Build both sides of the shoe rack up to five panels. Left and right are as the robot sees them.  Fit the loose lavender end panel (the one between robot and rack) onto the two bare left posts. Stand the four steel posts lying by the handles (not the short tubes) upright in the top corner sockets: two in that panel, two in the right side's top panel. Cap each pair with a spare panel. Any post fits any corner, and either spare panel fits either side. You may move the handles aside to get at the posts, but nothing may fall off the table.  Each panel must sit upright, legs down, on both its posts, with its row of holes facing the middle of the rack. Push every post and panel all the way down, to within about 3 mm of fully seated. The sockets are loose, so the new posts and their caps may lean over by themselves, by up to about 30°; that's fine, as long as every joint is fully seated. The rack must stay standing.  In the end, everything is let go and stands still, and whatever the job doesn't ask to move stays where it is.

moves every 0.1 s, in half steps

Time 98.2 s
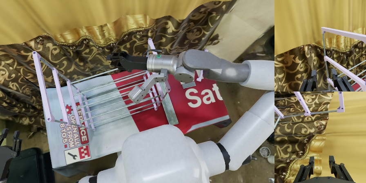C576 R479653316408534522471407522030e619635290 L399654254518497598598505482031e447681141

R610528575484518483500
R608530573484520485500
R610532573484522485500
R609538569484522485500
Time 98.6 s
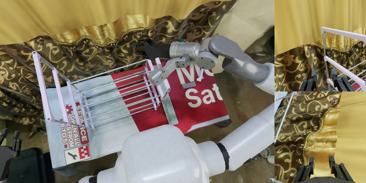C576 R501659330417547529464414537030e629639281 L399654254518498598598505482031e447681141

R607544570485522487500
R602558567485522487500
R600568564483522487500
R593582560484522485500
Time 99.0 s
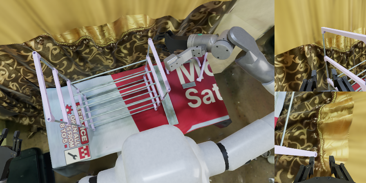C576 R521670343427558536463422551030e635644275 L399654254518498598598505482031e447682141

R587590558485522485500
R579602550485522487531 L511510497506502500500
R575608544485522487531 L524522495515502500500
R568616540487522488520 L543542489525504501500
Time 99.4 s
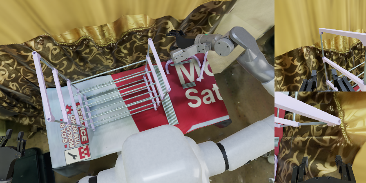C576 R537690354438567540466431563059e636647273 L403657253519491598598507481031e453686142

R562620538489522488500 L558554485531506501500
R561624534487520488500 L577566485532506497500
R560624532487518488500 L590572484533504495500
R558626531489518487500 L598572486527504491500
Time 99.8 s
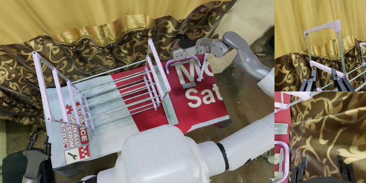C576 R549713362449575544471438573061e635649275 L419671249523471593597511479031e472696146

R556628531490520485500 L600570491522504488500e607490512
R555628526492518485500 L602566498518504487500e591468503
R555628526492516485500 L606570501515504485500
R556630522492516483500 L605556518515508484500
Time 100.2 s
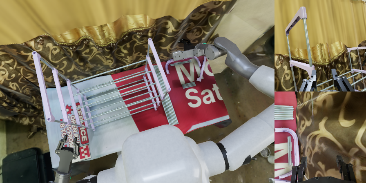C576 R560736369463581546475444579061e631652281 L440685250524458587597507477031e489694149

R554630522493518481500 L603546534515510484500e520480495
R553632519493516481500 L603530554513516483500e494500498
R550632521495514482500 L601520568511522482500
R546630520494514484500 L592502578513524485500
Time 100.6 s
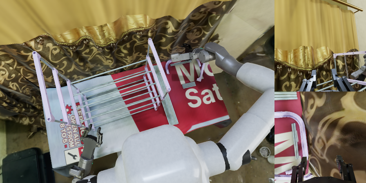C576 R569761375478585547478448583061e623657290 L461692261530449580594500465031e490696151

R543628518494514486500 L580492585513524485500e457562527
R532616518495510488500 L567488579512520487500e443558525
R525604513497508489500 L566490569509520490500
R515584513498506493500 L551492556507516490500
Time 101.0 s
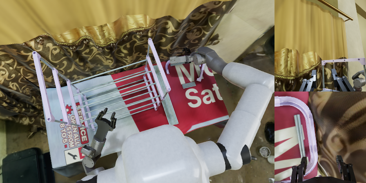C576 R576782379488588547481452586061e612668297 L474690276536441572588495452031e482707157

R505572510497502495500 L541492547507514491500e452542530
R502552509 L527496535505510495500e441530516
R498538506 L526498524505510497500
R499518502 L513498512
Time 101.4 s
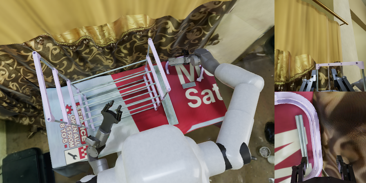C576 R576791381490588546481453586061e606674299 L480690283539438568584494446031e475713161

R498508499 L503498505e486502498
Le487498494
R496502499
R497502497
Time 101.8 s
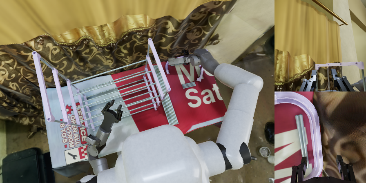C576 R576792381490588546481453586061e605675299 L480690283539438567584494446031e473714161

R497502497
R497502497
hold
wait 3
R497514510
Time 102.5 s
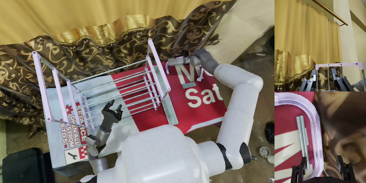C576 R576792381490588546481453586061e604676299 L480689283539437567584494446031e473714161

R494530519
R494538521
R496540520
R501530511
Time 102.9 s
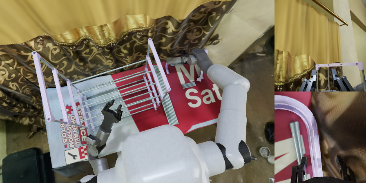C576 R574799385489588546481453586061e597683300 L480689283539437567584494446031e473714161

R504520501
R507510491
R504506487
R507504483
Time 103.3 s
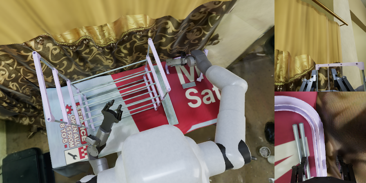C576 R574801383489588546481453586061e596684299 L480689283539437567584494446031e473714161

R509502482
R510502480
R510500478
R510500478
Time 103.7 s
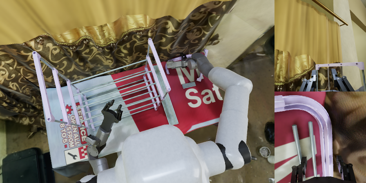C576 R575802379489588546481453586061e601682299 L480689283539437567584494446031e473714161

R510498478
R508474486
R505450495
R513464491489500495460
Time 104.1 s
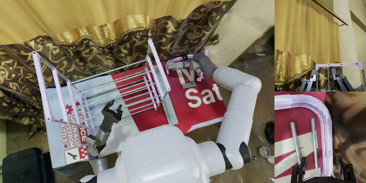C576 R576797376490589544481455587055e605677298 L480689283539437567584494446031e473714161

R521494477477500487460
R516504486484500489471
R513500491486502492490
R518504482480502490500
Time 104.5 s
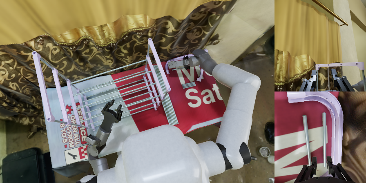C576 R579797372497595531479469593020e603676300 L480689283539437567584494446031e473714161

R516502488482502491500
R510500495491500495500
R510500495493500496500
R511502491490500493500
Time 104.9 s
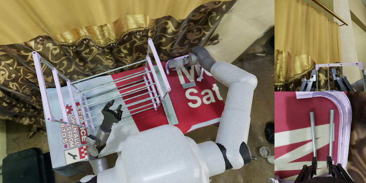C576 R581798370501597523478478595020e600676301 L480689283539437567584494446031e473714161

R510502493490500493500
R510502495491500495500
R512502493491502495500
R512504489491502493500
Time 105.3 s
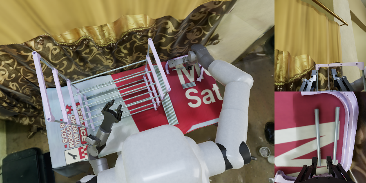C576 R582798368504599516478485596020e597677302 L480689283539437567584494446031e473714161

R509502492493500496500
R507500498
R506500500
R503502497
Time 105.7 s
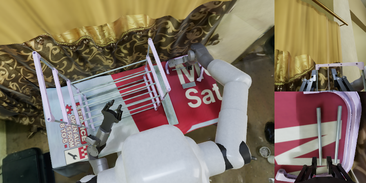C576 R583798368505599514478487597020e596677302 L480689283539437567584494446031e473714161

R503502497
R504500499
hold
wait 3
R501514502
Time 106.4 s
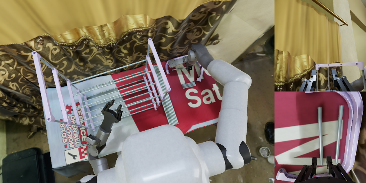C576 R583798368505599514478487597020e596678302 L480689283539437567584494446031e473714161

R501526504
R502526501
R501522502
R501518502
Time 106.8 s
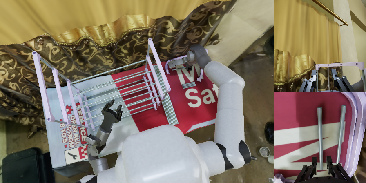C576 R584803368506599514478487597020e592682302 L480689283539437567584494446031e473714161

R499518502
R499514502500498500500
R499512502
R500508500
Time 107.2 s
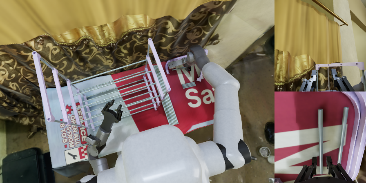C576 R584806369506599514477488596020e589686301 L480689283539437567584494446031e473714161

R500508500
R499506502
R499508502500502500489
R500508500500502500489
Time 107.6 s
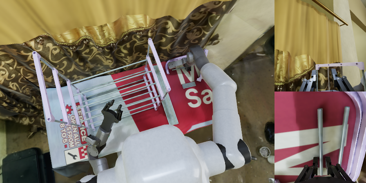C576 R584807369506599514477488597013e587688300 L480689283539437567584494446031e473714161

R498506499500500500484
R498502499500500500490
R498500499500500500494
R498500499500500500494
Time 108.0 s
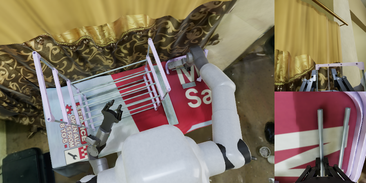C576 R584807369506599514477488597006e587688300 L480689283539437567584494446031e473714161

R500500500500500500494
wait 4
R500490500
R500480500
R499450504
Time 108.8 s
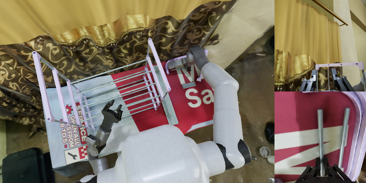C576 R584805368506599513477488597006e590684301 L480689283539437567584494446031e473714161

R499426504501500502494
R482392503501502513494
R467374499500504523494
R452366501499506531494
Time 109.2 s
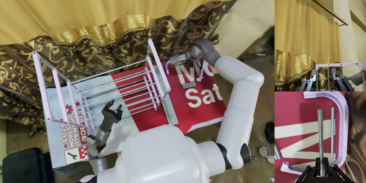C576 R580784367496599512481487597006e604668301 L480689283539437567584494446031e473714161

R440368498498506537494
R435370496498506543494
R433372495498508545494
R433372493498508545494
